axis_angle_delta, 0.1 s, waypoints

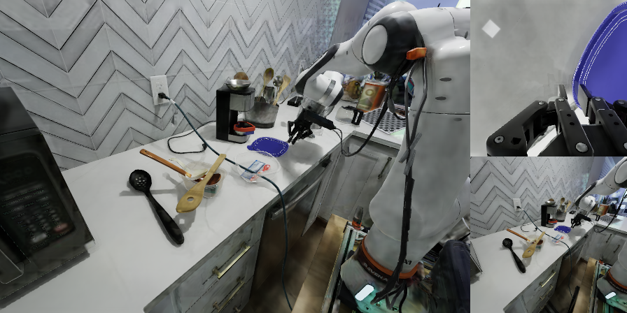R 431 -397 37, 27 21 -94, 75 57 34, 21. Camera 153 501 488, 48 -70 -53, -81 -59 5

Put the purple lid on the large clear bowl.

position: 0.6 0.0 -0.8; rotation: -0.03 -0.90 -0.43 0.6; gripper: 2.1
